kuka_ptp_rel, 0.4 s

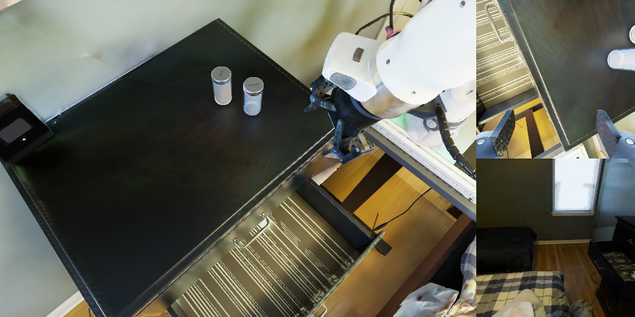R joints -11 -10 5 -111 -18 107 17, 526 -131 131, 6 -31 -95, -35 -90 27, 84. Camera 831 -2 616, -29 -34 -89, -75 66 -1

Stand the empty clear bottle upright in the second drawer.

PTP_REL {A1 -2.59, A2 2.62, A3 -4.13, A4 5.09, A5 4.94, A6 -3.39, A7 -5.35}
GRIP(84.0)
